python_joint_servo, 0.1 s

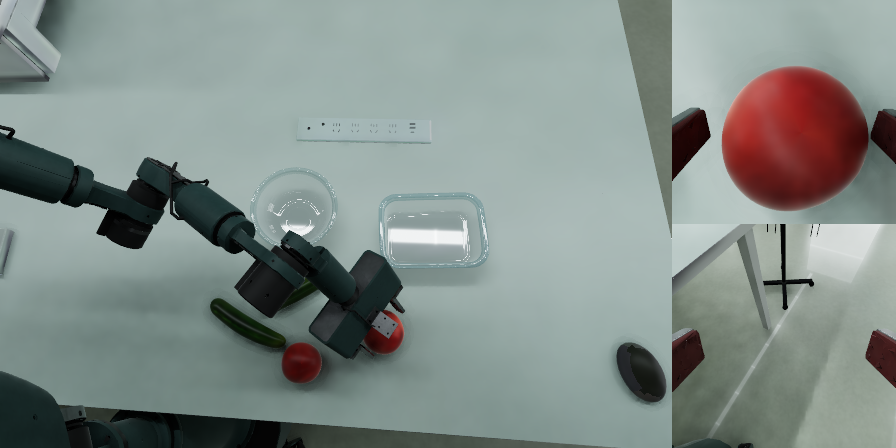R joints 74 -84 69 133 -20 -63 -157, 319 -413 106, 78 1 -62, -1 -100 -2, 86. L joints -124 -104 149 -79 -17 75 -1, 483 -13 51, 24 -44 -87, -88 -48 0, 85. Camera 427 -43 762, 9 32 -94, 91 -42 -6
right.servo_j([1.297, -1.469, 1.209, 2.327, -0.350, -1.096, -2.742])
right.gripper.move(0.086)
left.servo_j([-2.172, -1.811, 2.598, -1.380, -0.301, 1.311, -0.024])
left.gripper.move(0.085)

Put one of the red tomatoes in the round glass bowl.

left.servo_j([-2.155, -1.810, 2.589, -1.375, -0.294, 1.294, -0.011])
left.gripper.move(0.080)
